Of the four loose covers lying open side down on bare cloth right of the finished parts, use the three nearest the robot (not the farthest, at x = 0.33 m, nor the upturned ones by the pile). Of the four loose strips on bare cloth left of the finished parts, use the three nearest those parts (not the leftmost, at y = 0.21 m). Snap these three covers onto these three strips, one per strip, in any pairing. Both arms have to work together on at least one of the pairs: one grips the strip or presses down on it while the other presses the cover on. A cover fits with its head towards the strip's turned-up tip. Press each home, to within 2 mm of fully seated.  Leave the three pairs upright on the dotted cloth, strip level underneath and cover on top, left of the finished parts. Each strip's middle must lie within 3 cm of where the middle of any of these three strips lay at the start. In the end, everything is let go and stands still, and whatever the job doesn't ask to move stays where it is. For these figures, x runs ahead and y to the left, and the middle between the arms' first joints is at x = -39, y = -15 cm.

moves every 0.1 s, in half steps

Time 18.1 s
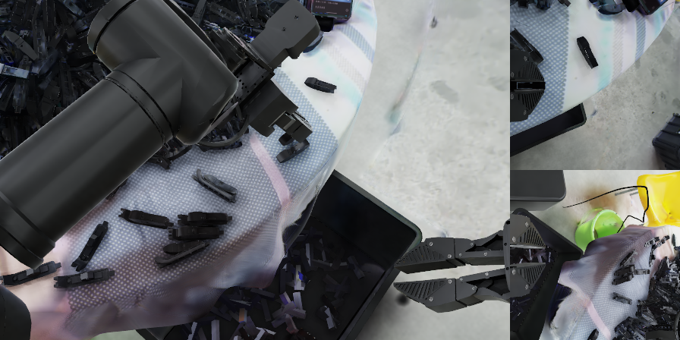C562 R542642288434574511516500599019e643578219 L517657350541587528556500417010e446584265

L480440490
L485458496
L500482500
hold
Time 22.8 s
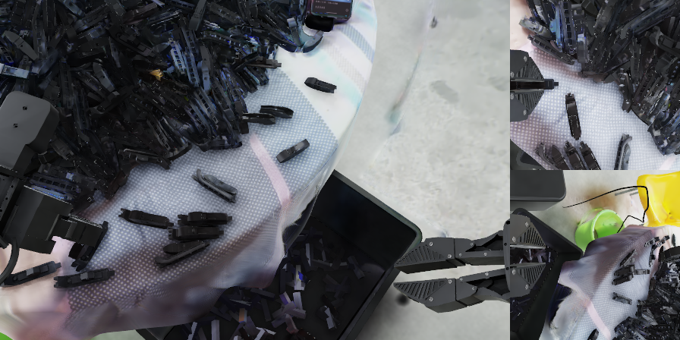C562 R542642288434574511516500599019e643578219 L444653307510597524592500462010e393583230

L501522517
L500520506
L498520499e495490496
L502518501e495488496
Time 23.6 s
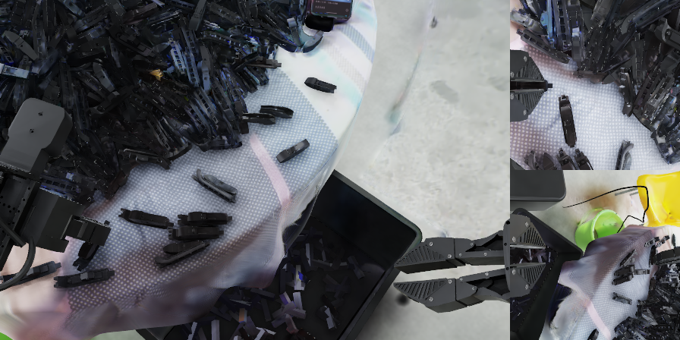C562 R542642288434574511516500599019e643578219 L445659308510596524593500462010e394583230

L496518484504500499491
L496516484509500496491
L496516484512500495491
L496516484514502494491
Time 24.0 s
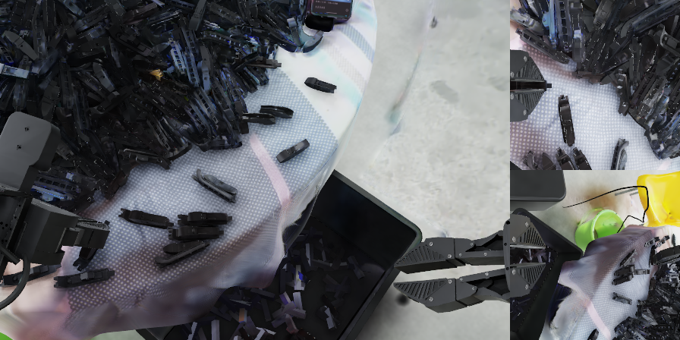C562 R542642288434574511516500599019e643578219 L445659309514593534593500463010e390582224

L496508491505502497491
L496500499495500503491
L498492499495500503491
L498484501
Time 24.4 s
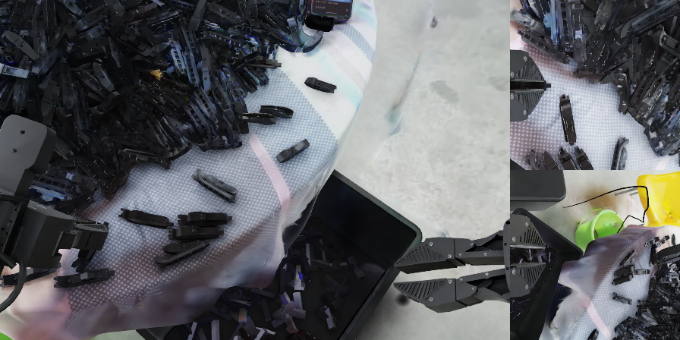C562 R542642288434574511516500599019e643578219 L445658308514593534593500462010e390582223

L498486501
L497492503
hold
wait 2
L498510501
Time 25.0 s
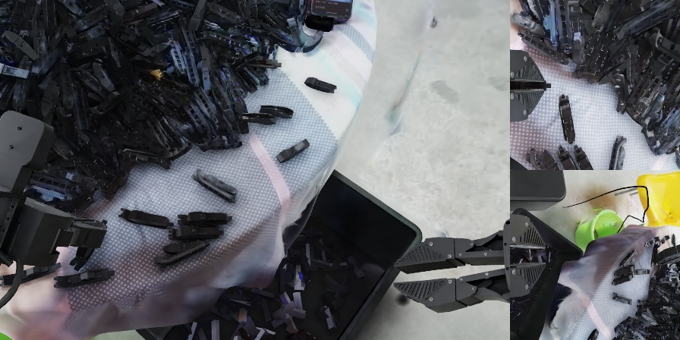C562 R542642288434574511516500599019e643578219 L444657308514593534593500462010e389581223

L498522499
L501518498500500500514
L501508498498500499510
L501506498498500501508
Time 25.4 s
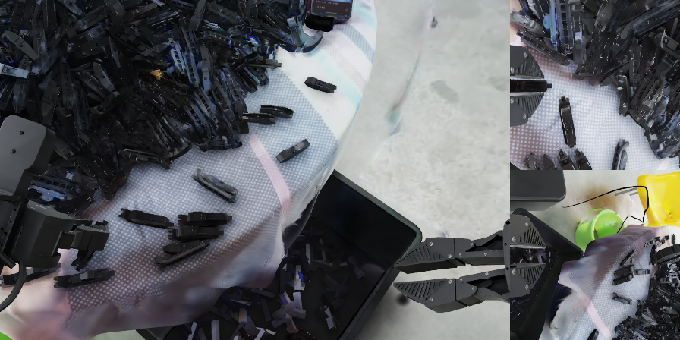C562 R542642288434574511516500599019e643578219 L444659308514593534593500463018e390582223

L502504499
L504502499
hold
hold
L511478505501502498500
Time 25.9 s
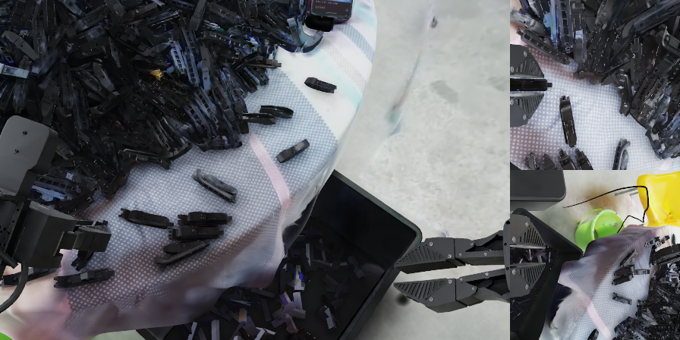C562 R542642288434574511516500599019e643578219 L444659308513593533593500462019e390582223

L520456510501504498500
L537454523504510499500
L550466531504516499500
L558478529502518499505
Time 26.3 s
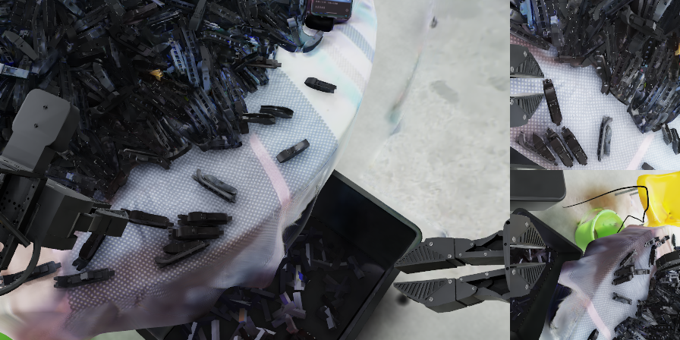C562 R542642288434574511516500599019e643578219 L453652312518593533589500454020e394582230

L559482533502518499505
L560490531502518499500
L560492531502518499500
L560496530501518498500
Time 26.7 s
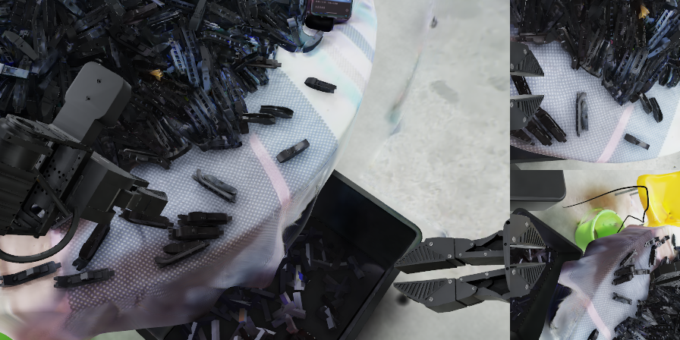C562 R542642288434574511516500599019e643578219 L466650319523592532582499442024e401583240

L560496530501516498500
L559498527502516501500
L561500528502518501500e537482539
L561502528501518498500e537478539
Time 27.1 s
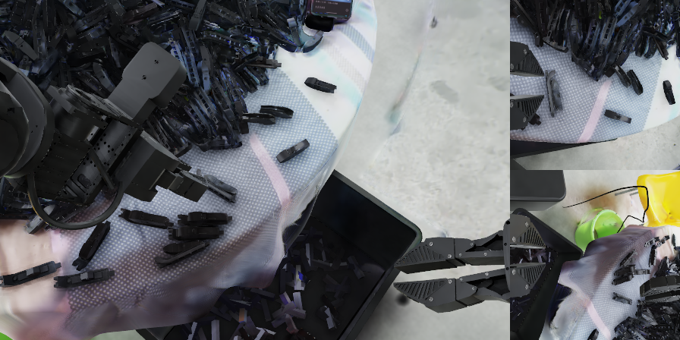C562 R542642288434574511516500599019e643578219 L479650324528591529573499432024e409582249

L555502532502518499500
L558502531502518499500
L560504530502518501500
L560506531502516501500
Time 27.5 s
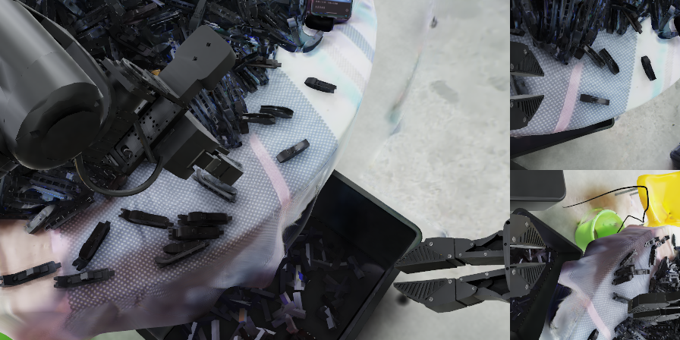C562 R542642288434574511516500599019e643578219 L492650331533591526563499423024e418580256

L560506530502516499500
L532504518501510498500
L527506516500508500500
L531506521502510501500
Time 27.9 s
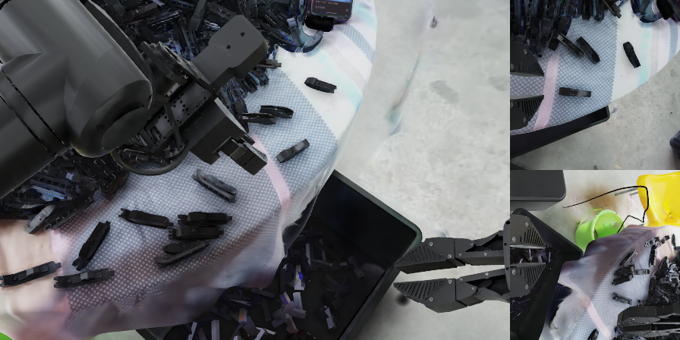C562 R542642288434574511516500599019e643578219 L500651335536590524556499417024e425578260

L541506518502512499500
L517504513
L512504510500504500500
L516504511
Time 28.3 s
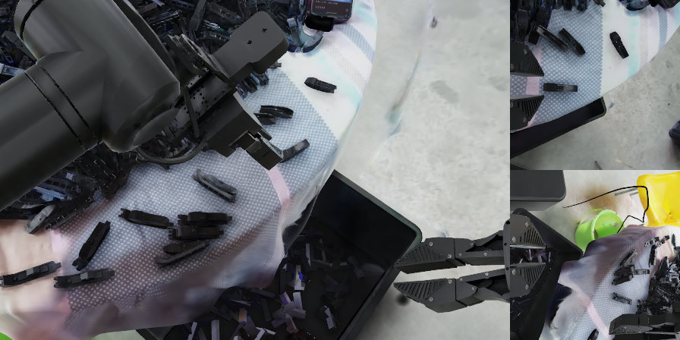C562 R542642288434574511516500599019e643578219 L505652337538590522552499414024e430578262

L518506509502504501500
L514506508502504501500
L512504508500504500500
L512502508
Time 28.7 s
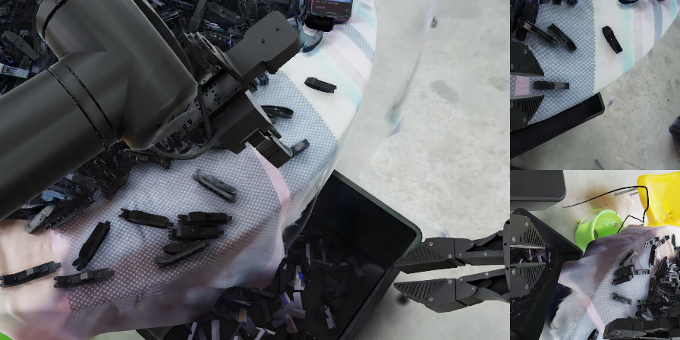C562 R542642288434574511516500599019e643578219 L508653338538590521549499413024e434578263

L510502507502504501500
L510502507
L507502506
L503500503
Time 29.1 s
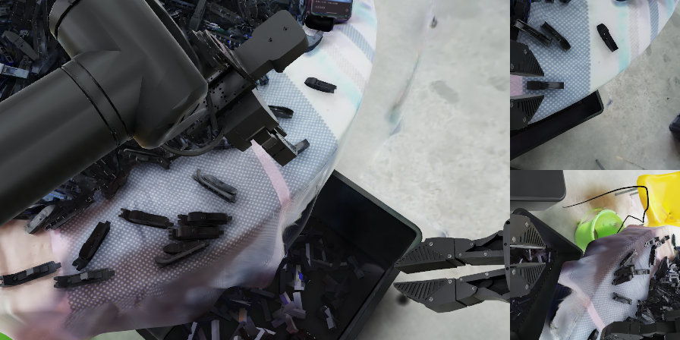C562 R542642288434574511516500599019e643578219 L510654339539590521548500412024e436578264

hold
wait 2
L516510511
L531518517
L530526511
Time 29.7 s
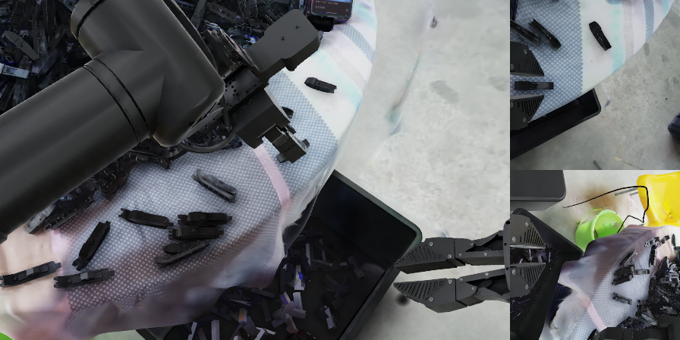C562 R542642288434574511516500599019e643578219 L514656342539590522548501412024e440578265

L516528509
L509522507
L507516504
L504510501498498499476
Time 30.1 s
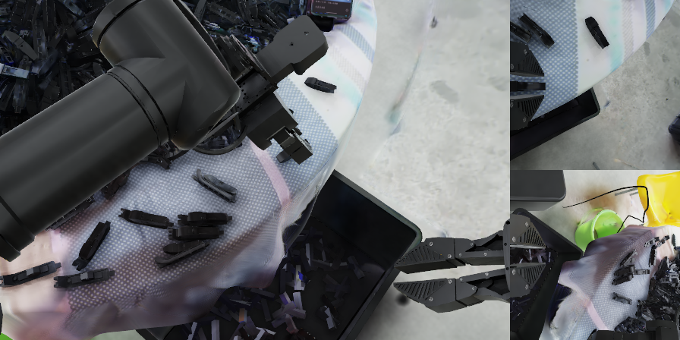C562 R542642288434574511516500599019e643578219 L516660343539590521548500412019e444580265

L501506498498498499476
L500502500500500500485
L500500500500500500491
L501500498500500500491
L501502498500500500491
L501488498
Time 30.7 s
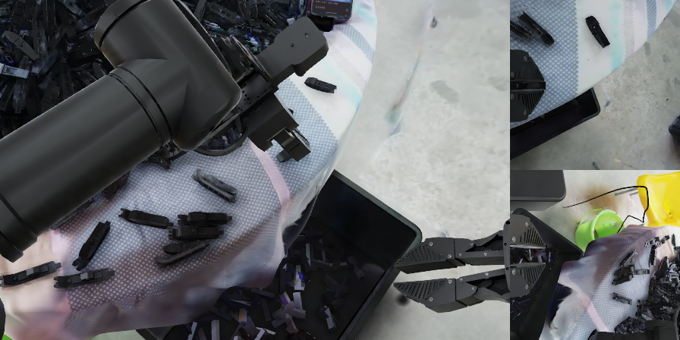C562 R542642288434574511516500599019e643578219 L516660343538590521548500412010e444580265

L498474499
L489452495
L480440488
L487460494
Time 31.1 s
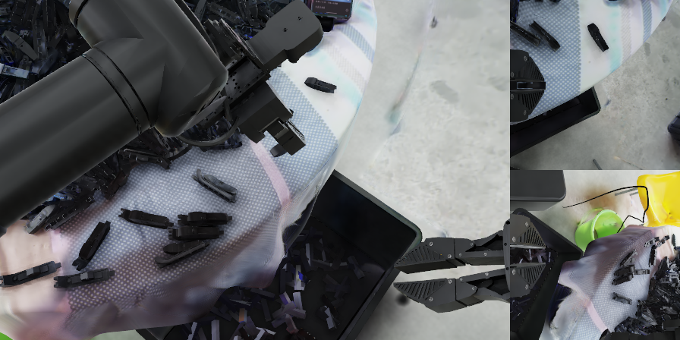C562 R542642288434574511516500599019e643578219 L514651341538590521548500413010e440576265

L498484499
hold
hold
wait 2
L491500502e492498498
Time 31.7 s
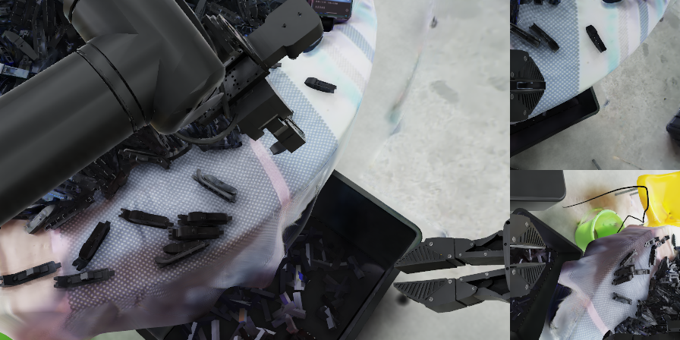C562 R542642288434574511516500599019e643578219 L513651341539590521548500412010e438576265

L466496503501502502491e474496495
L431492503505506504491e448490485
L400488501509508507491e424486476
L376488490507510510491e410482464
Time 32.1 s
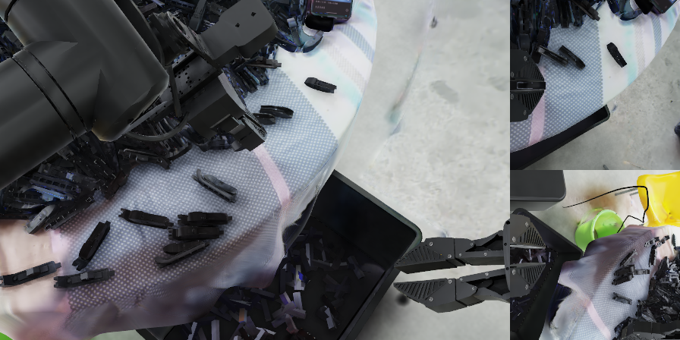C562 R542642288434574511516500599019e643578219 L496649341536590523544505410010e427574261

L367488471506512510491e401480453
L356492451503514511491e393480436
L354496429499516510491e393480424
L365498410495516509491e400482411
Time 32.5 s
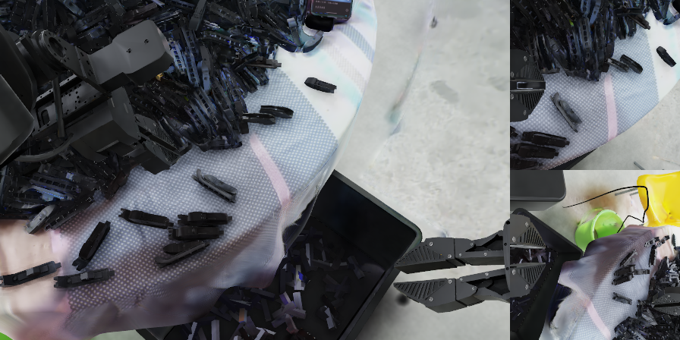C562 R542642288434574511516500599019e643578219 L466647329531593520535508407010e405570247

L376502394493516509491e409486403
L398502384492516506491e421490398
L415504380491514504491e435494400
L438504389491514502491e450498407
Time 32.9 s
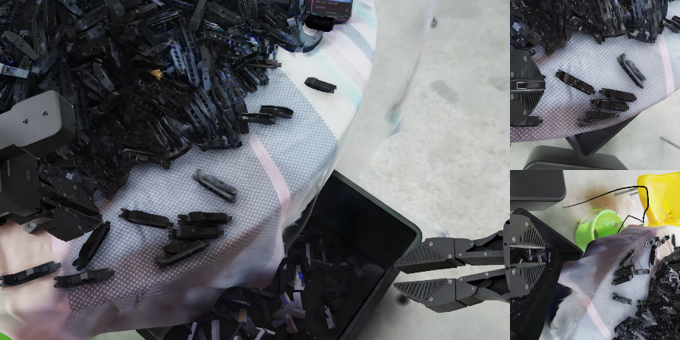C562 R542642288434574511516500599019e643578219 L445648305529595511524503403010e390568227

L456504404493512502491e464500421
L473502426496510501491e475500441
L487502457496506499491e487500465
L496500484e495502488
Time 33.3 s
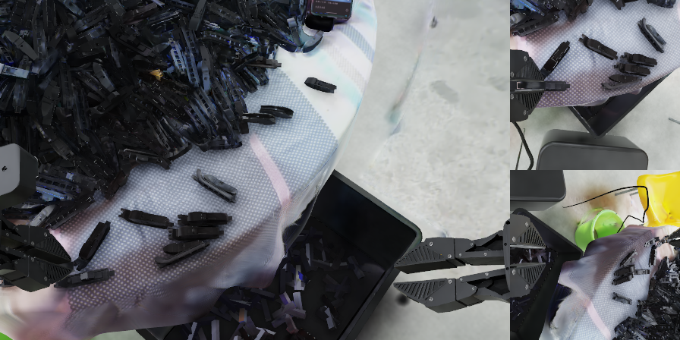C562 R542642288434574511516500599019e643578219 L439649293529595505519500402010e385568216

hold
hold
hold
hold
L518514503499500510491
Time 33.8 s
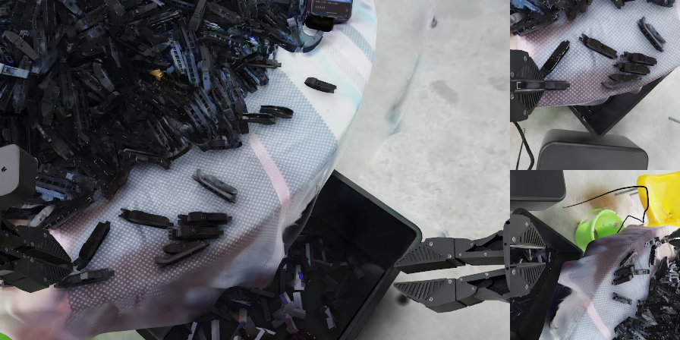C562 R542642288434574511516500599019e643578219 L439649293528596506520500402010e386568217

L537528508496500520491
L545530504497502518491
L529528502497502512491
L513524498
